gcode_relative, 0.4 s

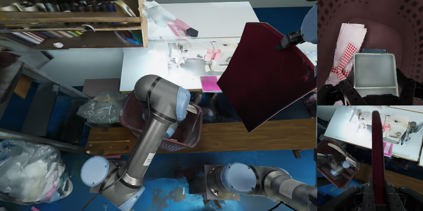R 389 -378 577, 33 19 -92, 38 -92 -6, 16. L 384 34 -220, 5 40 -92, 100 3 7, 81. Camera -83 22 978, 48 3 -87, 5 -100 0

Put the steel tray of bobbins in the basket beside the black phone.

T1 G91 G1 X0.0 Y0.0 Z0.0 A0.0 B0.0 C0.0 S0.4
T2 G91 G1 X3.1 Y2.7 Z-9.9 A0.2 B0.0 C-1.8 S40.7
